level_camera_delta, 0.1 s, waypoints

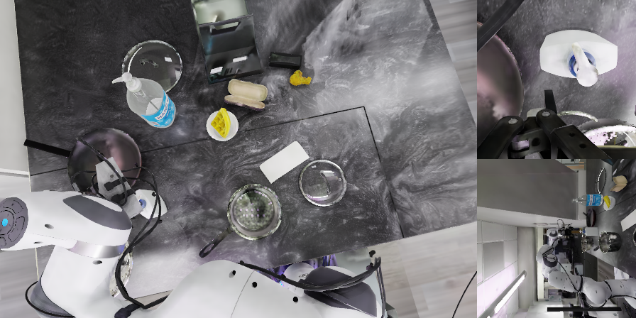R -320 692 -31, 1 100 2, 54 1 -84, 64. Camera 935, -2 99 15, 100 2 0

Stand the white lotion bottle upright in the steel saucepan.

R505496503497494502501
